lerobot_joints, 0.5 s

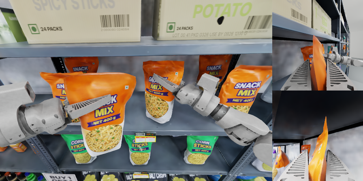R joints -76 -56 10 -137 63 5 11, 521 -86 230, 69 67 26, 71 -70 -9, 59. L joints 83 22 -56 -154 -63 41 -56, 352 130 240, 53 -85 7, -85 -53 0, 54. Base. Camera 57 24 420, 87 0 -50, -1 -100 -2
{"right_j1.pos": -76.0, "right_j2.pos": -56.1, "right_j3.pos": 10.0, "right_j4.pos": -137.4, "right_j5.pos": 63.2, "right_j6.pos": 4.7, "right_j7.pos": 10.8, "right_grip.pos": 49, "left_j1.pos": 82.5, "left_j2.pos": 21.7, "left_j3.pos": -56.1, "left_j4.pos": -153.7, "left_j5.pos": -62.8, "left_j6.pos": 40.8, "left_j7.pos": -55.8, "left_grip.pos": 45, "forward.pos": 0.0, "left.pos": 0.0, "turn_left.pos": 0.0}

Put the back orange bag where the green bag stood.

{"right_j1.pos": -49.2, "right_j2.pos": -52.7, "right_j3.pos": -10.2, "right_j4.pos": -125.7, "right_j5.pos": 61.2, "right_j6.pos": -0.4, "right_j7.pos": 8.7, "right_grip.pos": 45, "left_j1.pos": 82.5, "left_j2.pos": 21.7, "left_j3.pos": -56.1, "left_j4.pos": -153.7, "left_j5.pos": -62.8, "left_j6.pos": 40.8, "left_j7.pos": -55.8, "left_grip.pos": 39, "forward.pos": 0.0, "left.pos": 0.1, "turn_left.pos": 0.0}
